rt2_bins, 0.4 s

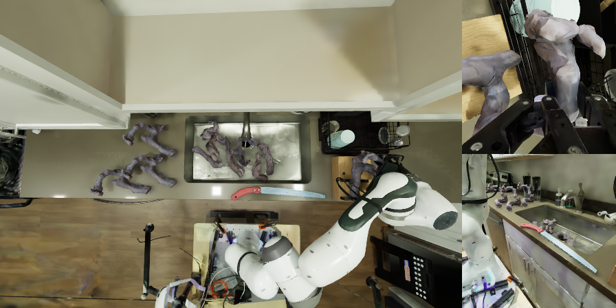R 509 -527 255, 56 -2 -83, 81 -17 56, 27. Camera 420 54 1150, 9 6 -99, 5 -100 -6

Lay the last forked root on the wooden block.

0 129 129 128 129 128 128 51
